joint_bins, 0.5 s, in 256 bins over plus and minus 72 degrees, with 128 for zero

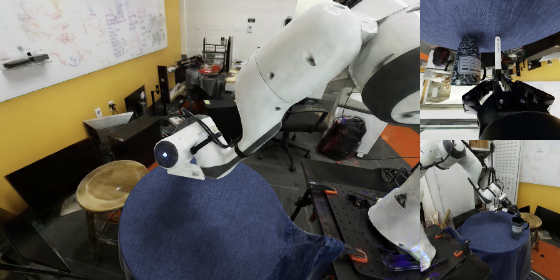R joints 22 56 -30 -94 -48 130 129, 653 -216 139, -1 -86 -52, 100 0 0, 16. Camera 489 387 602, 15 -80 -57, -98 -21 3

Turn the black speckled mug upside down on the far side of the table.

129 128 127 127 127 129 129 123
